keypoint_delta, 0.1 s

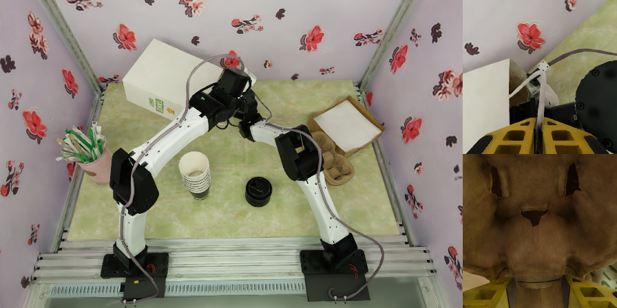R -122 770 693, -94 -11 34, -12 99 1, 34. L -12 684 638, 6 54 84, 74 54 -40, 3. Camera 965, 0 86 51, 100 0 0

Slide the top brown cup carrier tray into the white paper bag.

R500500500500504500501495500 L499500500496498502503503498
